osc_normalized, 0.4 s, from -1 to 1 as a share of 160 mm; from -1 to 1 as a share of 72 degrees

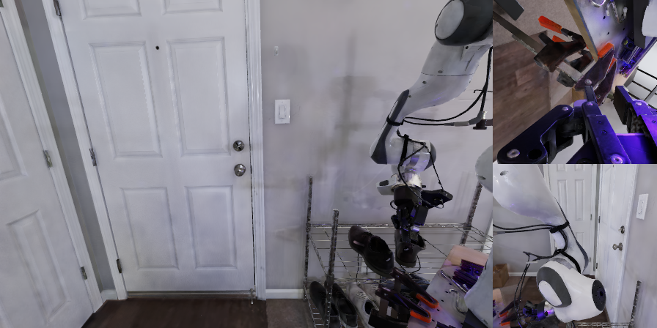R 206 -92 101, -33 71 -62, -60 35 72, 24. Camera 55 616 499, 79 -55 -26, -58 -81 -4

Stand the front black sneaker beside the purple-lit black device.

[0.290, -0.291, -0.090, -0.138, 0.082, -0.329, 0.30]
